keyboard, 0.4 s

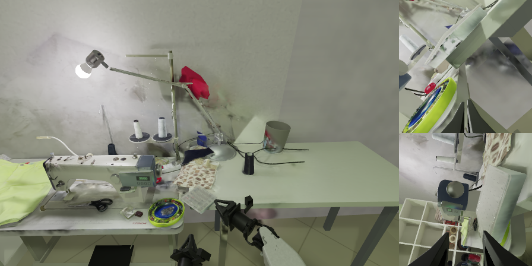R 71 617 579, -69 1 72, 14 98 12, 34. L -38 727 514, 14 -10 98, 70 71 -3, 3. Base. Head 0 27. Camera 742, 0 45 89, 100 0 0

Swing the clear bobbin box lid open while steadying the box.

L> d22 r16 w59 i5 e2 j3 x3
